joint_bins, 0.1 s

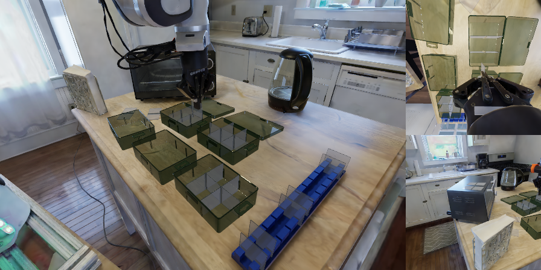R joints -59 13 35 -127 -10 137 89, 501 -232 114, 1 -2 -100, 96 -27 1, 2. Camera 9 -560 384, 71 45 -54, 52 -85 -4

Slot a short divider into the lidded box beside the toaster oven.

131 129 128 128 127 128 132 0
